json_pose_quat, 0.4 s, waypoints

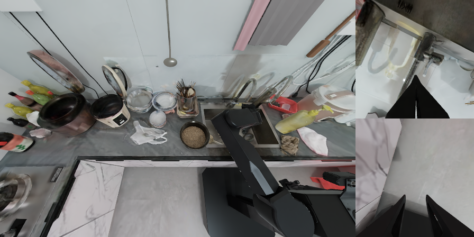R 147 -530 -519, 12 -31 -94, -94 -34 0, 43. L 692 78 140, 93 -14 -35, -3 90 -44, 0. Base. Camera 219 569 756, 50 1 -87, 0 -100 -1
{"right": {"position": [0.147, -0.530, -0.519], "rotation": [0.095, 0.808, -0.564, 0.141], "gripper": 0.043}, "left": {"position": [0.692, 0.078, 0.140], "rotation": [0.542, -0.139, 0.810, -0.177], "gripper": 0.000}, "base": [0.000, 0.000, 0.000]}

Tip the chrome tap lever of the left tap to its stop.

{"right": {"rotation": [0.096, 0.807, -0.565, 0.141], "gripper": 0.044}, "left": {"position": [0.710, 0.072, 0.137], "rotation": [0.545, -0.136, 0.806, -0.185]}}
